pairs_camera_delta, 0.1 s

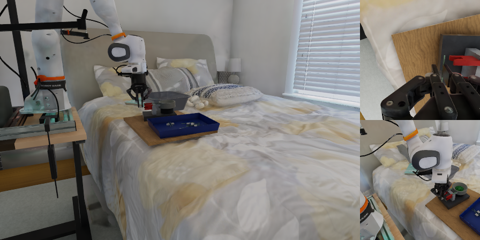R -209 -80 1241, 2 96 27, 97 -8 21, 15. Camera 344, 0 -97 -25

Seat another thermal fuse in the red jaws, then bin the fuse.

position x=+5 y=-1 z=+2 rotation rx=+0.0 ry=-0.1 rz=+0.0 grip=-15
